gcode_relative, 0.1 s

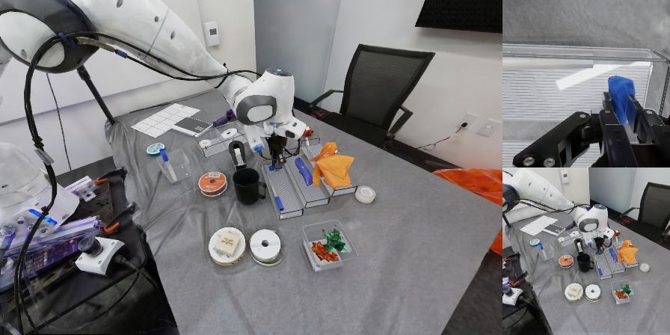R 686 -241 26, 2 2 -100, 41 91 3, 18. Camera 307 -658 536, 40 62 -67, 81 -58 -6

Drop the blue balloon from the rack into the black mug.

G91 G1 X0.0 Y0.0 Z0.0 A0.0 B0.0 C0.0 S0.3
